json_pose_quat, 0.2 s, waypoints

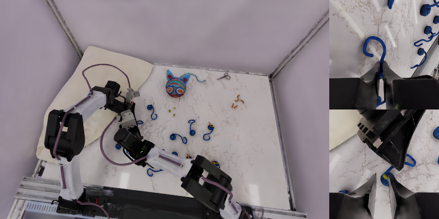R 325 142 65, 76 38 -53, 44 -90 0, 20. L 370 129 36, -9 -74 -67, -38 -59 71, 5. Camera 54 -30 864, 44 2 -90, 6 -100 1
{"right": {"position": [0.325, 0.142, 0.065], "rotation": [0.112, -0.851, -0.197, -0.474], "gripper": 0.020}, "left": {"position": [0.370, 0.129, 0.036], "rotation": [0.405, 0.892, -0.197, 0.037], "gripper": 0.005}}

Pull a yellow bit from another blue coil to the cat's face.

{"right": {"position": [0.326, 0.141, 0.062], "rotation": [0.113, -0.851, -0.196, -0.475]}, "left": {"gripper": 0.000}}
